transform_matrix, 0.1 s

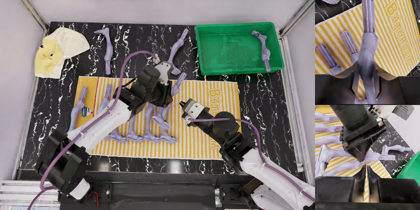R 306 -51 173, 67 71 -23, 74 -58 35, 4. L 352 -2 107, 41 -60 -68, -49 -78 39, 26. Camera 63 40 911, 31 0 -95, 1 -100 1
right matrix: -0.115 0.738 0.665 0.306 0.402 -0.578 0.710 -0.051 0.908 0.349 -0.230 0.173; gripper: 0.004
left matrix: 0.769 -0.488 0.413 0.352 -0.172 -0.780 -0.602 -0.002 0.616 0.391 -0.684 0.107; gripper: 0.026

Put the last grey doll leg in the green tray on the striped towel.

right matrix: 0.029 0.718 0.695 0.321 0.465 -0.626 0.627 -0.091 0.885 0.305 -0.351 0.152; gripper: 0.012
left matrix: 0.782 -0.354 0.512 0.343 -0.119 -0.892 -0.436 -0.008 0.612 0.280 -0.740 0.099; gripper: 0.000
